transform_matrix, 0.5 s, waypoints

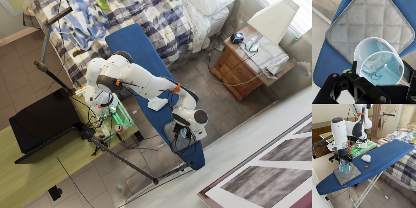R 360 -533 132, 0 -2 -100, 78 62 -1, 78. Camera 75 -565 1271, 17 25 -95, 84 -55 0
matrix: -0.624 0.782 0.000 0.360 0.781 0.624 -0.023 -0.533 -0.018 -0.014 -1.000 0.132; gripper: 0.078

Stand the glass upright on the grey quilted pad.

matrix: -0.630 0.776 0.001 0.369 0.776 0.630 0.004 -0.552 0.003 0.003 -1.000 0.086; gripper: 0.037
